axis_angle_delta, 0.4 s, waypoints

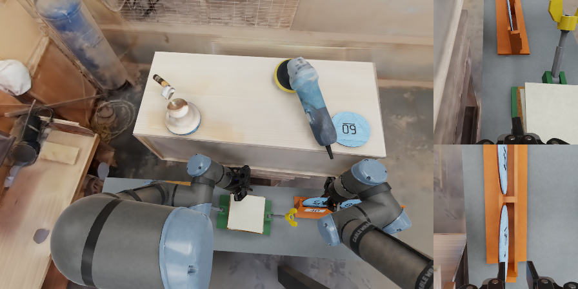R 387 -306 844, -13 0 -99, -99 1 13, 26. L 412 -7 835, -9 -61 -79, -100 6 7, 0. Camera 252 84 1770, 35 5 -94, 6 -100 -3

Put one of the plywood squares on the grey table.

right position: -9.1 8.0 2.7; rotation: -0.91 -0.41 0.01 25.6; gripper: 2.6
left position: 0.0 0.0 0.0; rotation: 0.00 1.00 -0.08 0.1
